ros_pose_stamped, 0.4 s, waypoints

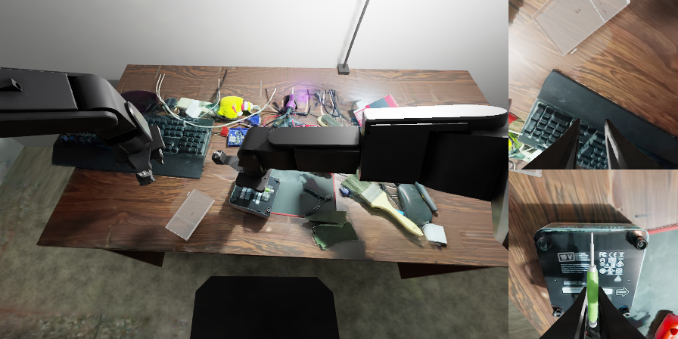R 477 33 65, -1 1 -100, 95 -31 -1, 11. L 509 285 125, 6 -2 -100, -42 91 -4, 25. Base. Camera 218 27 603, 49 2 -87, 1 -100 -1
right_pose: {position: {x: 0.4770, y: 0.0330, z: 0.0645}, orientation: {x: -0.810, y: -0.587, z: 0.001, w: 0.005}}
right_gripper: {position: 0.0106}
left_pose: {position: {x: 0.5089, y: 0.2846, z: 0.1250}, orientation: {x: -0.216, y: 0.976, z: -0.017, w: 0.026}}
left_gripper: {position: 0.0254}
base: {forward: 0.0000, left: 0.0000, turn_left: 0.000}

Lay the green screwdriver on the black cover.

right_pose: {position: {x: 0.4726, y: 0.0343, z: 0.0524}, orientation: {x: -0.808, y: -0.589, z: 0.002, w: 0.005}}
right_gripper: {position: 0.0000}
left_pose: {position: {x: 0.5089, y: 0.2844, z: 0.1251}, orientation: {x: -0.216, y: 0.976, z: -0.018, w: 0.026}}
left_gripper: {position: 0.0261}
base: {forward: 0.0000, left: 0.0000, turn_left: 0.001}
